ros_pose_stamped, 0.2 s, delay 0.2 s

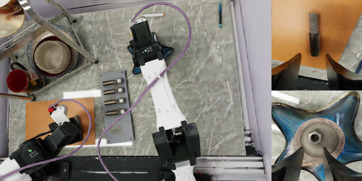R 527 -139 52, 47 16 -87, 38 -93 3, 39. L 182 167 50, 32 15 -93, 29 -96 -5, 50. Camera 304 -194 707, 10 15 -98, 3 -99 -14
right_pose: {position: {x: 0.5273, y: -0.1394, z: 0.0522}, orientation: {x: -0.948, y: -0.190, z: -0.253, w: 0.036}}
right_gripper: {position: 0.0394}
left_pose: {position: {x: 0.1821, y: 0.1669, z: 0.0503}, orientation: {x: -0.974, y: -0.137, z: -0.173, w: 0.052}}
left_gripper: {position: 0.0498}

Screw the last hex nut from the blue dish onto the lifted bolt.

right_pose: {position: {x: 0.5328, y: -0.1369, z: 0.0228}, orientation: {x: -0.953, y: -0.168, z: -0.249, w: 0.045}}
right_gripper: {position: 0.0388}
left_pose: {position: {x: 0.1881, y: 0.1703, z: 0.0290}, orientation: {x: -0.955, y: -0.150, z: -0.251, w: 0.047}}
left_gripper: {position: 0.0500}
